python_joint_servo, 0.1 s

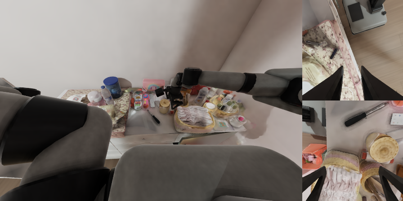R joints -61 45 -67 -122 -8 55 -73, 441 -63 197, -1 9 -100, 98 18 0, 89. L joints -5 129 -29 -120 14 -38 -44, 295 384 166, -11 -33 -94, -95 31 0, 29. Torso joints 704. Base. Camera 65 60 604, 70 0 -72, 0 -100 1
right.servo_j([-1.057, 0.785, -1.162, -2.136, -0.143, 0.956, -1.276])
right.gripper.move(0.089)
left.servo_j([-0.082, 2.245, -0.504, -2.086, 0.248, -0.661, -0.776])
left.gripper.move(0.029)
torso.move(0.704)
base.move(0.000, 0.000, 0.000)

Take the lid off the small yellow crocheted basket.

left.gripper.move(0.030)
base.move(0.010, 0.001, -0.001)
